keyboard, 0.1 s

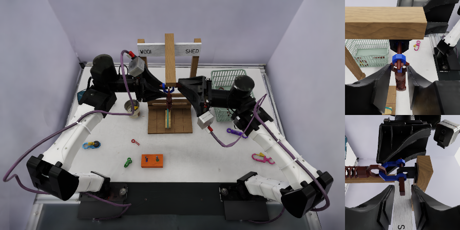R 36 524 418, -100 -1 9, 1 -100 0, 26. L -24 552 426, 100 0 3, 3 -2 -100, 25. Camera 956, 1 86 51, 100 -1 0

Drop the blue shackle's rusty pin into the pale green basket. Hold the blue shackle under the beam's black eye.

R> x1
